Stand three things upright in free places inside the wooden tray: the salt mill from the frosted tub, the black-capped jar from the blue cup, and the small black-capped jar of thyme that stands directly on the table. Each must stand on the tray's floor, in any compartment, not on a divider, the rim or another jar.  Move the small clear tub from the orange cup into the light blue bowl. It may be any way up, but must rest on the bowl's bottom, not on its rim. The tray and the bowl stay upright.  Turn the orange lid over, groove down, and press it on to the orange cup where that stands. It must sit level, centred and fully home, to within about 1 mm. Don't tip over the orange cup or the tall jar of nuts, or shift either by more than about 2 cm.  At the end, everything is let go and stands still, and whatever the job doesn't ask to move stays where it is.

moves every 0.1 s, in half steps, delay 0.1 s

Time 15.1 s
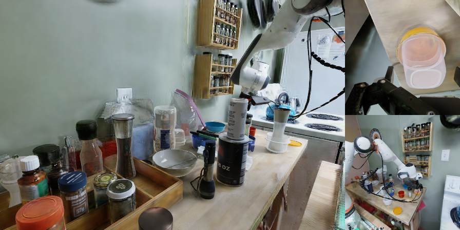C513 R598568523480593531416500446087e620439413

R498506502
hold
hold
hold
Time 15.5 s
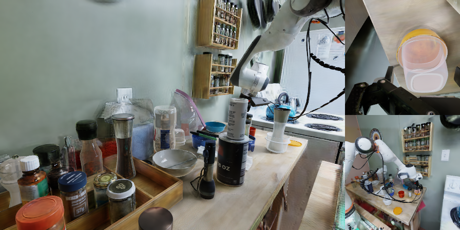C513 R598569523481593531416500446087e619440413

R500498502500500502460
R500498500500500502460
R500498500500500502460
R500498500500500500460
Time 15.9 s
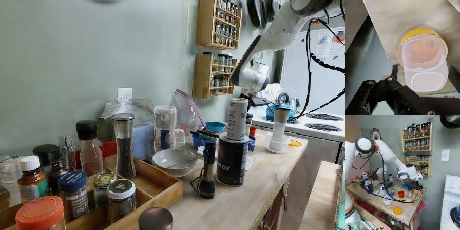C513 R598569523480593531416500446065e620440413

R500498498500500500468
R498498498500500500476
R500500498500500500477
R500500498500500500477
